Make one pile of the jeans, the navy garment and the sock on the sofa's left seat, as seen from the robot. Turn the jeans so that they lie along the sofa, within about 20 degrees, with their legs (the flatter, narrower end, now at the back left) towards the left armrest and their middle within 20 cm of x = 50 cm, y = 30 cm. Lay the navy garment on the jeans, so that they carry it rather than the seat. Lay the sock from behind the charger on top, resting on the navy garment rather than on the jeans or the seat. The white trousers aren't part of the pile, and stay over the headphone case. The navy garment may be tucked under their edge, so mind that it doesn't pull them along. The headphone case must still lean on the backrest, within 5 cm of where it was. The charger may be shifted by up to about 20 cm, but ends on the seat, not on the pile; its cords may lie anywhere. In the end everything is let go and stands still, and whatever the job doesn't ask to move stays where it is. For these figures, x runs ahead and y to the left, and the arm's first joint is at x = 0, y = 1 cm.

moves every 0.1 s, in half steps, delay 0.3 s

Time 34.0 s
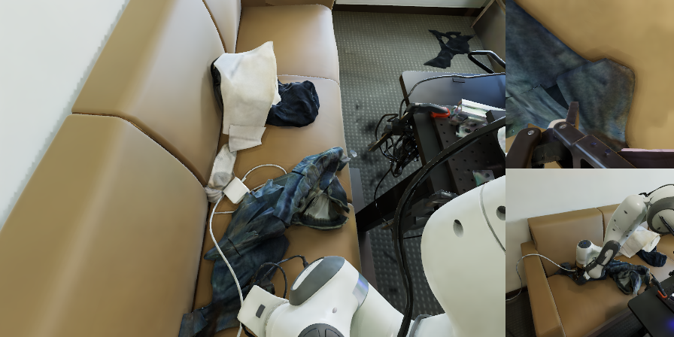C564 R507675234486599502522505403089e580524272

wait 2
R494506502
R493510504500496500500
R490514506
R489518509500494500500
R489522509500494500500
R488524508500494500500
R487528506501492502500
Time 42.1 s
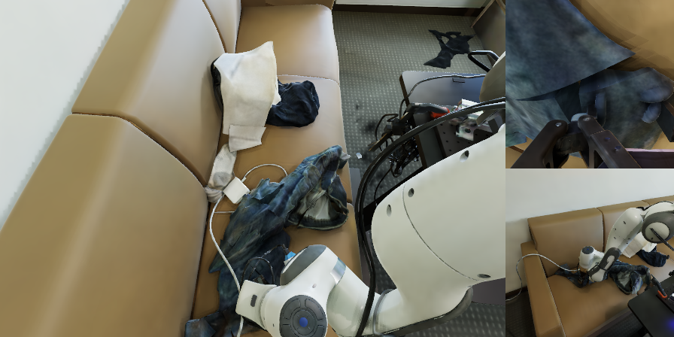C564 R509690239489599500547505412059e577537279

R592470491500446486490
R592472491499446487490
R592476488499446487490
R593480486497448488490
R593482486497448488490
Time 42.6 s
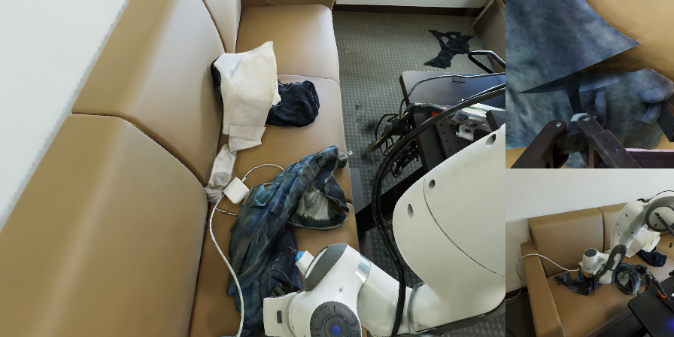C564 R526687238498600500574502433059e576528279

R593488486495452489490
R591492487495454489490
R579494490495462492490
R569496489495470492490
R553498490496480493490
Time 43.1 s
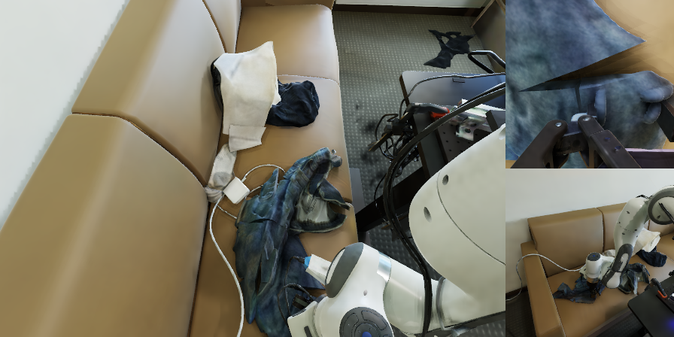C564 R542686236505600501591496459059e576523279

R540498491496488493490
R531500492497492495490
R526500493497494495490
R525500494498496497490
R523500492
